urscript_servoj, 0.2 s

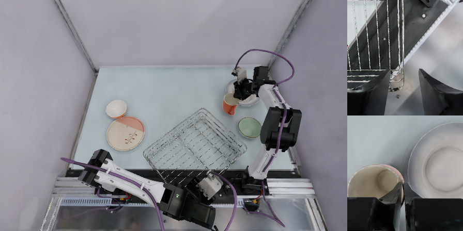R joints -8 107 84 -32 -29 -37, 457 -299 121, 55 42 -72, 62 -78 1, 5. L joints -111 96 85 -58 -32 -54, -66 -58 168, 40 -47 -79, -77 -64 -1, 46. Camera -176 11 955, 52 2 -86, 1 -100 -2
servoj([-0.1324, 1.8692, 1.4583, -0.5667, -0.5097, -0.6451]) # right
rq_move(242) # right
servoj([-1.9338, 1.6830, 1.4880, -1.0122, -0.5531, -0.9473]) # left
rq_move(121) # left

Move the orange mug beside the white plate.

servoj([-0.1405, 1.8650, 1.4200, -0.5737, -0.5639, -0.6623]) # right
rq_move(154) # right
rq_move(122) # left
